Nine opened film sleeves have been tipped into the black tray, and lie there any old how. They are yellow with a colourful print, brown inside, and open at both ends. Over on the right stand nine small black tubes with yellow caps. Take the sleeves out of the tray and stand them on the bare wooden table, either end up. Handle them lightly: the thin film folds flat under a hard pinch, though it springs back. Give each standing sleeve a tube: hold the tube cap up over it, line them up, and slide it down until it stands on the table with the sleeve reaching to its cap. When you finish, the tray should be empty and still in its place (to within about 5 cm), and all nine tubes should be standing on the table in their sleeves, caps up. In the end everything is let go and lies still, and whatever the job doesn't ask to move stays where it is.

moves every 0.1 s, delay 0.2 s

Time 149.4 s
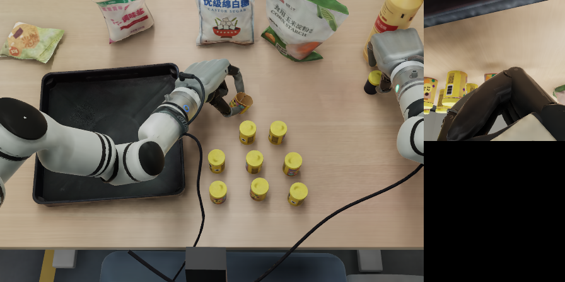C567 R569704369482598504488493599038e578604296 L501708357569571487520499598026e433619301

R501502498 L493505500
R501502498 L495504499499501500525
R501502498 L498504498499501500525
R500492498 L498503499500500500514
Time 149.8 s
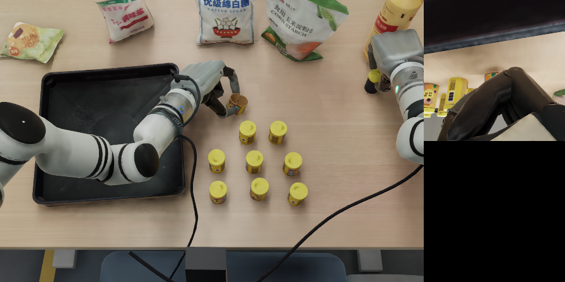C567 R569705369482598504488494599029e579604296 L499710358570571486520500598033e432620300

R500483498 L498502500500499500505
R495475501501499500500 L499501499
R490473501501497500500
R480479499501493500500 L498489499
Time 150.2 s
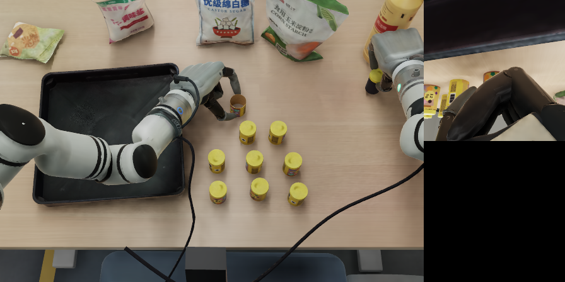C567 R568701367482598503488495599029e580601297 L499710358570571486520500598044e431620300

R475485499501491499500 L497477500
R471491497501489500500 L489472497501502501500
R471492497501489500500 L481474492501505502500
R472494497500489499500 L472479487501506503500
